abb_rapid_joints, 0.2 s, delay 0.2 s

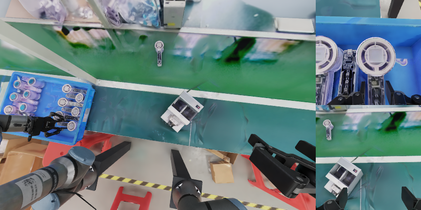R joints -71 -54 -112 -77 82 16, 379 -352 418, 47 1 -88, 1 -100 0, 88. L joints -24 -89 -136 -69 80 157, 268 459 35, 0 -44 -90, -100 -1 1, 37. Camera 387 -126 654, 13 8 -99, 15 -99 -7
T_ROB_R: MoveAbsJ [-71.2,-54.0,-111.7,-77.0,81.9,15.8], vmax, fine, tool0;
T_ROB_R: g_MoveTo 87.5;
T_ROB_L: MoveAbsJ [-23.6,-88.8,-135.9,-69.0,79.8,157.4], vmax, fine, tool0;
T_ROB_L: g_MoveTo 36.6;

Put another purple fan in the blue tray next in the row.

T_ROB_R: g_MoveTo 87.6;
T_ROB_L: MoveAbsJ [-23.6,-85.6,-134.1,-73.9,79.9,157.4], vmax, fine, tool0;
T_ROB_L: g_MoveTo 34.2;
